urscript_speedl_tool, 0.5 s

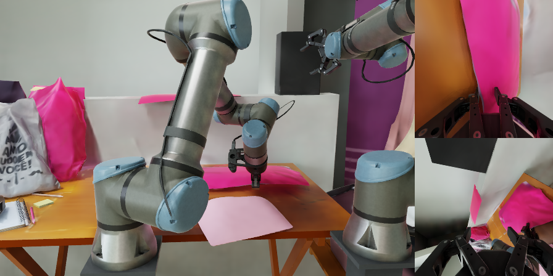R 352 -22 1219, -62 47 63, 33 88 -34, 88. L 179 414 1192, 11 74 66, 11 -67 73, 40. Camera 447, 0 20 98, 100 1 0

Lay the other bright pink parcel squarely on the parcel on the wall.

speedl(in_tool([0.000, 0.000, 0.000, 0.00, 0.00, 0.00]), a=5) # right
rq_move(0) # right
speedl(in_tool([0.007, 0.033, 0.012, -0.37, 0.00, 0.01]), a=5) # left
rq_move(141) # left
